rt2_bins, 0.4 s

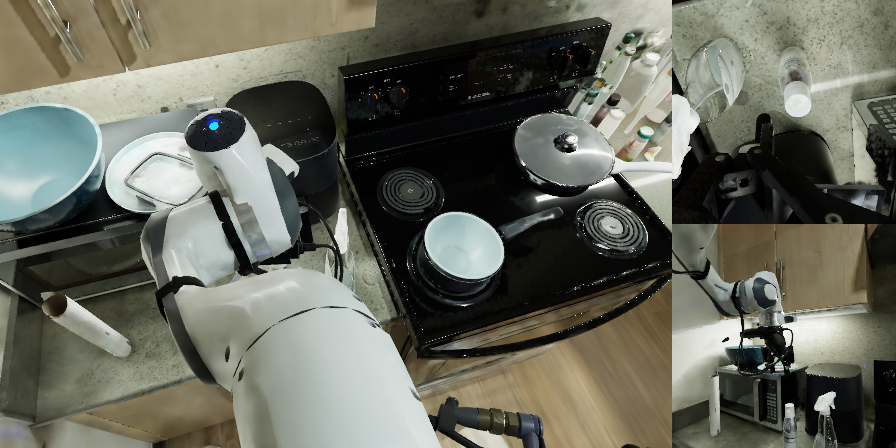R 557 -52 333, 14 -8 -99, 36 93 -2, 70. Camera 146 -1 1007, 48 -23 -84, -43 -90 0

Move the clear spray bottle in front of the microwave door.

0 122 91 126 128 127 115 53
